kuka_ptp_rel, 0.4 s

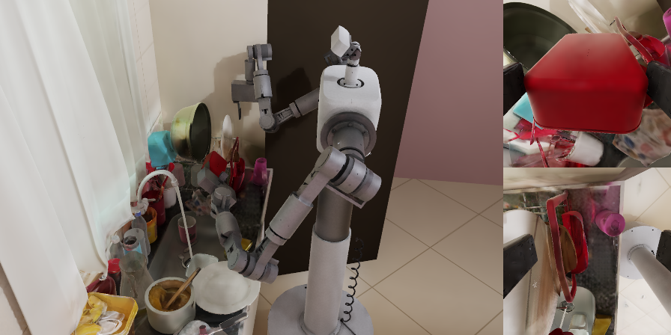R joints 151 -104 -55 -109 -70 140 19, 401 -430 342, -1 0 -100, -100 2 1, 94. L joints -122 -72 166 -92 -112 7 124, 493 -53 283, 24 -96 -12, -69 -8 -72, 88. Camera 116 1552 1426, 12 -82 -56, -99 -14 0

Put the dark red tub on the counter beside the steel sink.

L: PTP_REL {A1 0.30, A2 -4.38, A3 -4.37, A4 7.74, A5 4.98, A6 20.30, A7 -23.82}
L: GRIP(81.8)
